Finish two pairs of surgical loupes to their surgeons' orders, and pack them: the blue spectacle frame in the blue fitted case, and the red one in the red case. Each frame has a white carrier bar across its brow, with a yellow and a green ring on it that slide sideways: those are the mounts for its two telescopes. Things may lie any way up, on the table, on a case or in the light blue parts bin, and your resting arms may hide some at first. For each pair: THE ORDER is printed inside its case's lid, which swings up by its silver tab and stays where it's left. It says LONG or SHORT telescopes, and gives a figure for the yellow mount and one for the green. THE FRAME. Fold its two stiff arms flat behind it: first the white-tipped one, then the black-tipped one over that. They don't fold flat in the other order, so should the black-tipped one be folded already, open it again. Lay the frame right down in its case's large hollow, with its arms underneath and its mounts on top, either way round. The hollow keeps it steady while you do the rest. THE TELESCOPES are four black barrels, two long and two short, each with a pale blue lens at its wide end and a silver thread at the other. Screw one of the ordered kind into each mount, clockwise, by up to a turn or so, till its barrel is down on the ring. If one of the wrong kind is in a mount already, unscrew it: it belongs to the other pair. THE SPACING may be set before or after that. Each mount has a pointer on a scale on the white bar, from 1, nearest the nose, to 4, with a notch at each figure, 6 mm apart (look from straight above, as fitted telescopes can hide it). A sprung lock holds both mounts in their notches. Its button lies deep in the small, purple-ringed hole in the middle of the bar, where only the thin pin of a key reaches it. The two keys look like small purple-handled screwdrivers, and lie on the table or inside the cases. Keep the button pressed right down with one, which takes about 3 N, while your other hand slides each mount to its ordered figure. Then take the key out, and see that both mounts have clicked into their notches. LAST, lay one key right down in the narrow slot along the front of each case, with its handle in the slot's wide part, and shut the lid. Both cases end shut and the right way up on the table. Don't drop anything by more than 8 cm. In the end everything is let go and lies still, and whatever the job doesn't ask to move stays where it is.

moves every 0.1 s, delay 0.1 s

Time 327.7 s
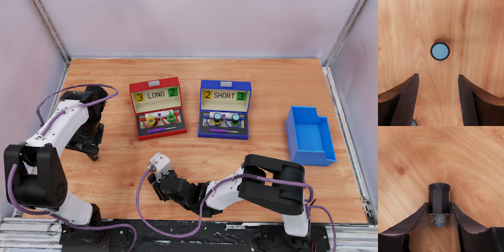C558 R463729346433539563569501572027 L414710365457590501502500600050

R480481502510494510490
R482480498506494509490
R482480497504494509490
R482480497503494509490
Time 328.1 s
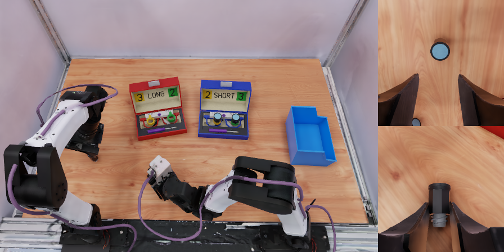C558 R463729347433536565568497573027 L414710365457590501502500600050

R481480497503494509490
R481480497502495510490
R481480497502495510490
R482480497502495510490
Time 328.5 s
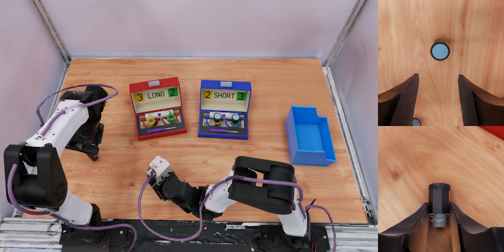C558 R463729347432536564568497574027 L414710365457590501502500600050

R482481497502495510490
R484481498502496509490
R487482499501498508490
R490485501501499506490
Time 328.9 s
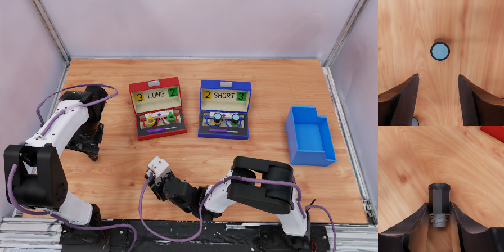C558 R461728346428533562565499576027 L414710365457590501502500600050

R493488501501500504490
R495491501501500503490
R498495501
R500498501
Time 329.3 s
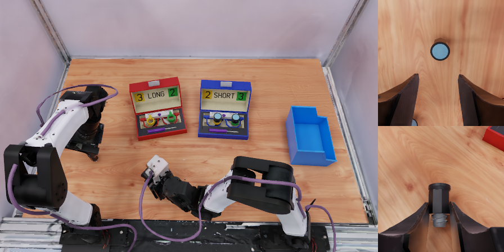C558 R459725346427529562565501576027 L414710365457590501502500600050

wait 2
R501502500
R501505500499501499490
R500506500
R501509501499501498490
R501512501499501497490
R502515500499501496490
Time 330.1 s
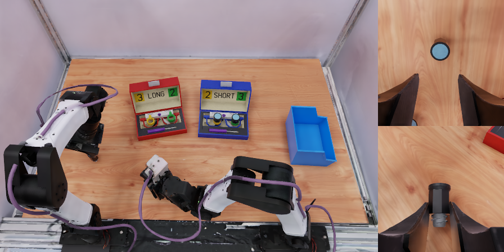C558 R458725346427529562564501576027 L414710365457590501502500600050

R503517500499501496490
R503518500499501496490
R503516500499501496490
R503513501499501497490
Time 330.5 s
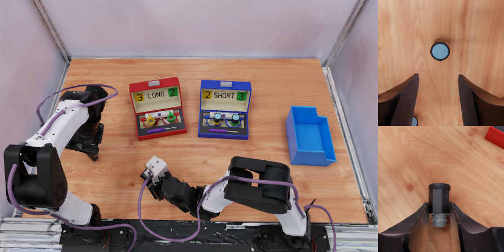C558 R458728346427531561564500577027 L414710365457590501502500600050

R503509501
R503508501
R503508501
R503508501
R502507501
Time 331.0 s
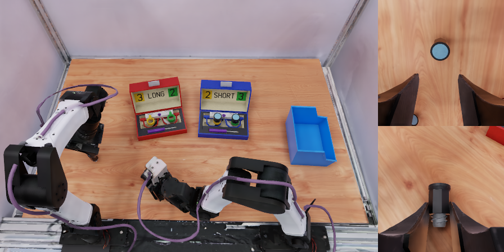C558 R458729346428532561564500577027 L414710365457590501502500600050

R502505501
R502503501
R502503501
R502502501
R502502501
R502503501
R502502501
R502502501
R502502500
R501502500
R501502500
R501502500
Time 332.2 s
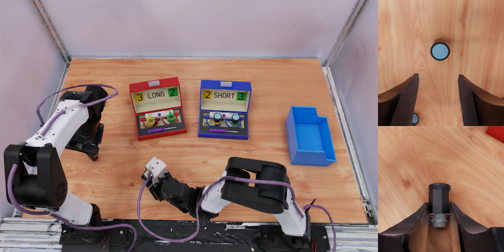C558 R458729346428532562565499576027 L414710365457590501502500600050

R501502500
R501502500
R501502500
R501502500
R501502500
R501502500
R501502500
R501502500
R501502500
R501502500500500499523 L501500500500501501500
R501502500500500499523 L502500501
R506497498500501497521 L502500501
R509487497500501497500
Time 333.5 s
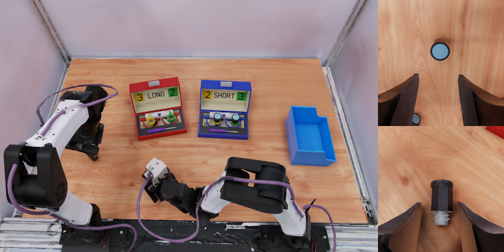C558 R459731346429533562565498576049 L414710365457590501502500600050

R512480494500501497500
R513473492
R519468494501501497500
R526468496501501495500
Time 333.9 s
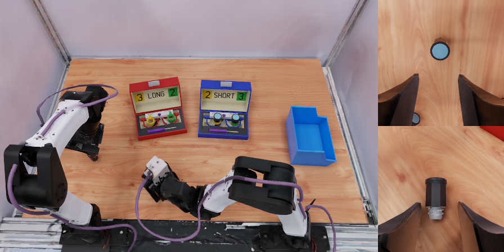C558 R463725345432537563566496575049 L414710365457590501503500600050

R536470499500501491489
R543472500500501488489
R544476501501502487491
R548481502500500483495
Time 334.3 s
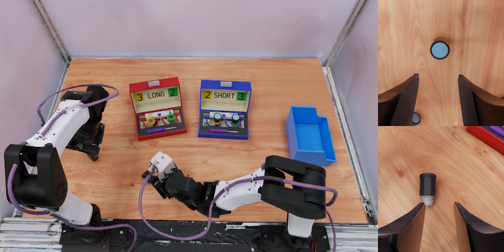C558 R472715344435542563567492574038 L414710365456590501503500600050

R551486504499499480500
R549491504498499480500
R549491506497498480500
R547491506496498480500
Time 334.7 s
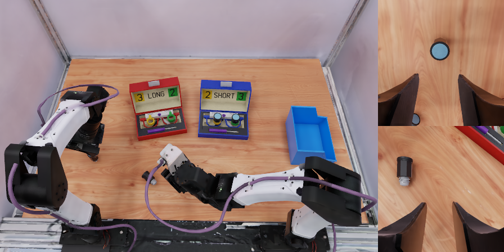C558 R484712346444553564566483573035 L414710365456590501503500600050

R546488509495498480500
R544483510494497482500
R544481510493497483500
R546483509492496483500
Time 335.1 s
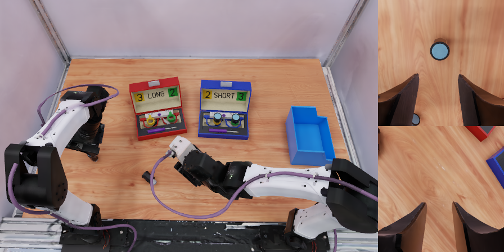C558 R498709350456566561564475572035 L414710365456590501503500600050

R534488504493496487500
R533488503492495488500
R535487503490495489500
R540482507489496489500
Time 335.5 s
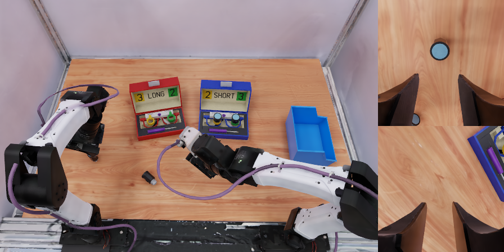C558 R510707353467577555561473575035 L414710365456590501503500600050

R530482505492496493500
R530483502491495494500
R532485502489494494500
R539482505487495494500
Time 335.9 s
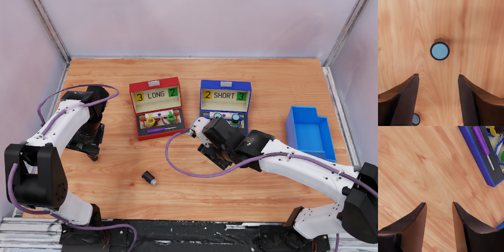C558 R522703357476585547560475576035 L414710365456590501503500600050

R529483505491496496500
R527486502489494497500
R529489501487493497500
R536487505484495498500
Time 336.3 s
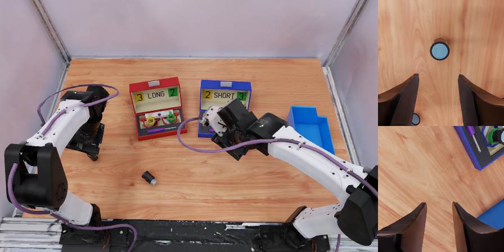C558 R531699359480590539560480578035 L414710365456590501503500600050

R539490512483496499500
R533495511483494500500
R526500508483493501500
R518501504486493502500
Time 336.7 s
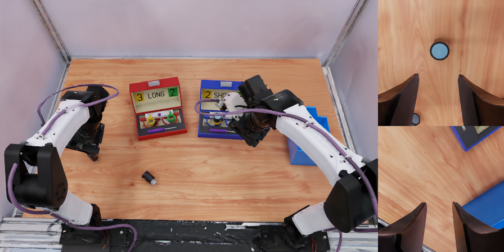C558 R545697366484595526563490577035 L414710365456590501503500600050

R512500503489493504500
R508500503492494505500
R505500504493495505500
R503500504494495505500
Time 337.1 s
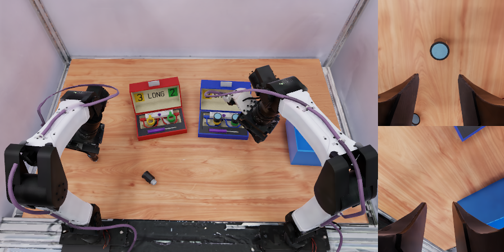C558 R550699369484597515562499578035 L414710365456590501503500600050

R501499504495495505500
R500497502497496505500
R498496503500496504500
R497495504502497503500
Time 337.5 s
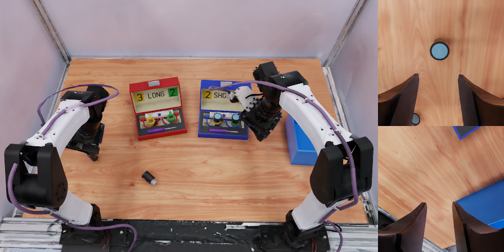C558 R551699370483598512562501579035 L414710365456590501503500600050

R496494507504497503500
R496494507504497503500
R496495507504497503500
R496495507504497503500
R496495506504498503500
R497495506503498503500
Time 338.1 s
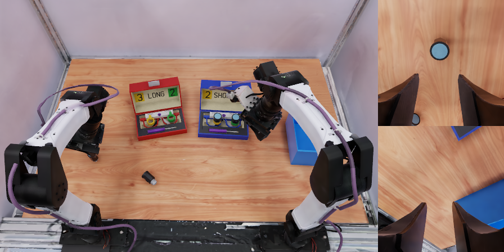C558 R551699371482598513561501579035 L414710365456590501503500600050

R497495505503498503500
R497495504503498502500
R497496503502498502500
R497497501
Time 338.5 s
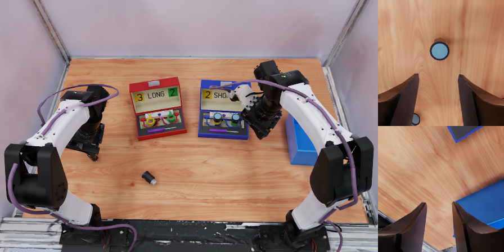C558 R551699372482597514560500580035 L414710365456590501503500600050

R498497501
R499498500
hold
hold
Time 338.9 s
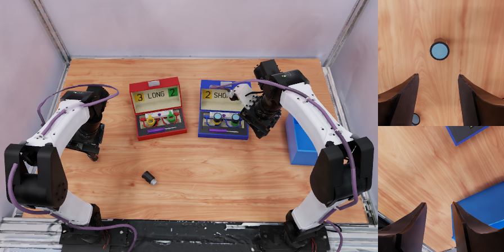C558 R550698372480597514559500581035 L414710365456590501503500600050

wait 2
L493508505502500501500
L487515509504500502500
L487515509504500502500
L485521506503501502500
L486522504502501502500
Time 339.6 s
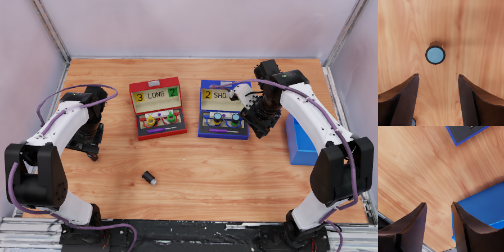C558 R550698372480597514559500581035 L412713367456590504502497600050

L486523502502502502500
L488519501501502502500
L490517501
L492515501501502501500
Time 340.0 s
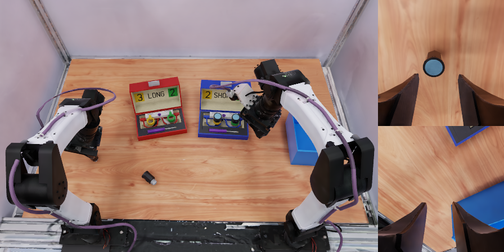C558 R550698372480597515559500581035 L410717367455589505503496600050

L492514500
L493513496498501500500
L493512494496500500500
L493513490494500500500
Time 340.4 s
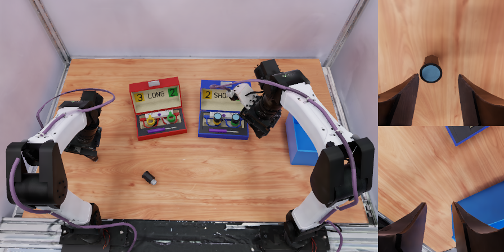C558 R550698372480597515559500581035 L408719367455589505503496600050

L494513489494500500500
L496510490495500500500
L497508491496500500500
L497507492497501500500
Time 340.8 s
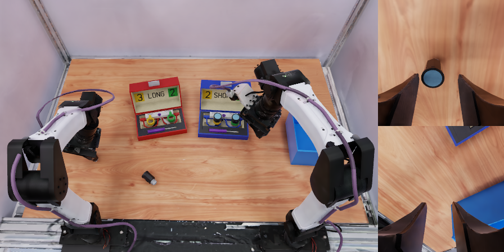C558 R550698372480597515559500581035 L408720367455589503503498600050

L497507493497501500500
L497507493497501500469
L497506494498500500469
L498505496498500500477
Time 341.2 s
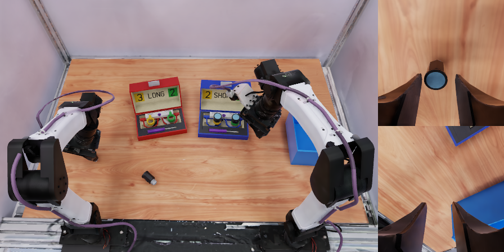C558 R550698372480597515559500581035 L407721366455589502503500600030

L499504497499500500491
L499504496499500500491
L499504496499500500491
L499504496
L499504496
L499504496
L499504496
L499504496
